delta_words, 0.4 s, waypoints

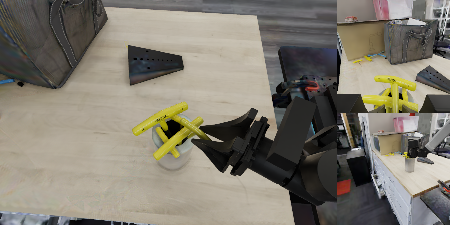R 64 365 137, -84 9 54, 55 7 83, 29. Camera 574, 1 89 46, 100 -1 0

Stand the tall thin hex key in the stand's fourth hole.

R left 5 up 1 away 3 tipnear 1 tipleft 1 close 1
